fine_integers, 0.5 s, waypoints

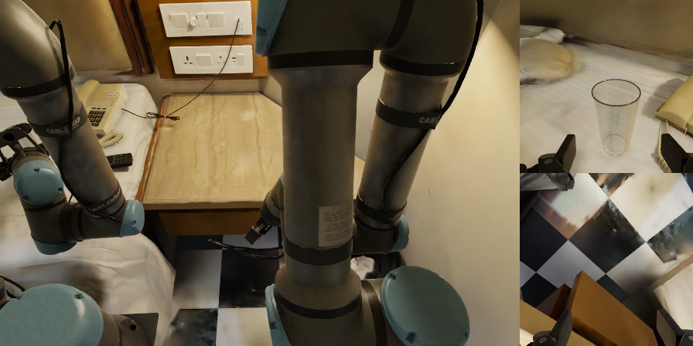R 315 -51 4, 21 23 -95, -72 69 1, 87. L 478 549 166, 71 59 -39, 64 -77 0, 87. Camera -131 -32 762, 64 -2 -76, -5 -100 -2
31520,-5110,441,-11141,26235,1888,8711,47770,54939,16638,-22022,-7973,-14669,8732

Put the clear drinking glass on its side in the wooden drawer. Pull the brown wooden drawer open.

34518,-4632,-12137,-12807,23312,3528,8711,51531,57984,14522,-22028,-7978,-14652,8732
